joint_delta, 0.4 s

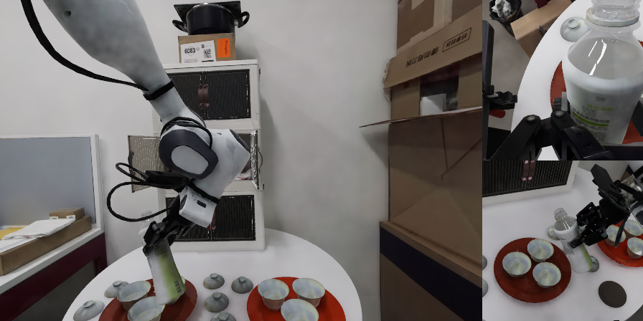R joints -5 5 -13 -141 43 118 51, 408 6 217, -10 65 -75, 98 -7 -19, 56. Camera 25 -382 459, 92 37 -6, 37 -93 -4

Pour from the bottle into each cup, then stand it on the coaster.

R526559514566513557598460
